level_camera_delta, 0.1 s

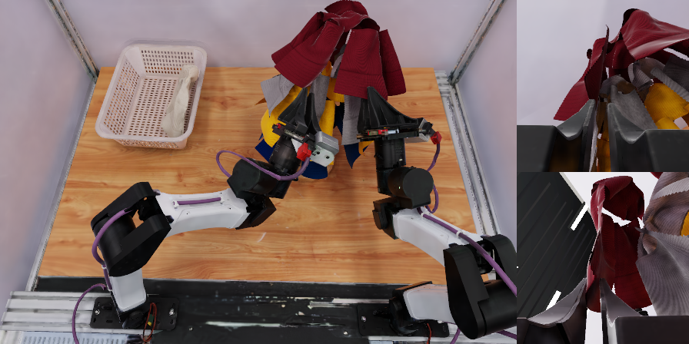R 201 584 502, -8 -55 83, -44 77 47, 12. L 80 588 501, 44 -54 72, 85 51 -13, 13. Camera 962, -2 87 50, 100 2 0

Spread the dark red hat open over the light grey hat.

R500503498500500500499 L497502494500500499499
